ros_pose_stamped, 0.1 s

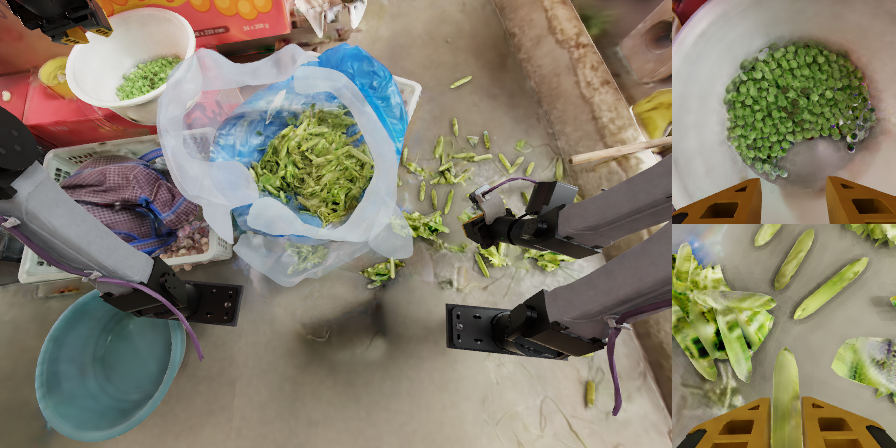R 244 -306 83, 37 34 -86, 58 -81 -7, 11. L 446 477 408, 38 20 -90, 46 -89 -1, 28. Camera 25 -16 737, 28 7 -96, 9 -99 -5
right_pose: {position: {x: 0.2440, y: -0.3062, z: 0.0827}, orientation: {x: -0.921, y: -0.288, z: -0.238, w: 0.112}}
right_gripper: {position: 0.0111}
left_pose: {position: {x: 0.4460, y: 0.4765, z: 0.4078}, orientation: {x: -0.948, y: -0.230, z: -0.213, w: 0.055}}
left_gripper: {position: 0.0277}

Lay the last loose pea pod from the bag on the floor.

right_pose: {position: {x: 0.2546, y: -0.3155, z: 0.0452}, orientation: {x: -0.888, y: -0.352, z: -0.275, w: 0.112}}
right_gripper: {position: 0.0094}
left_pose: {position: {x: 0.4459, y: 0.4766, z: 0.4077}, orientation: {x: -0.948, y: -0.231, z: -0.214, w: 0.055}}
left_gripper: {position: 0.0276}
